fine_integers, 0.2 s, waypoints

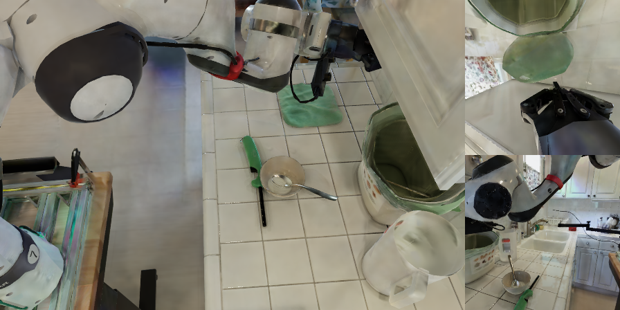R 833 261 397, 91 -41 1, 41 91 2, 0. Camera 416 -238 834, 6 56 -83, 99 -11 0
83257,26098,39701,3485,15269,-3185,0

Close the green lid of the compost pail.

84277,27059,39533,3236,15141,-3286,0
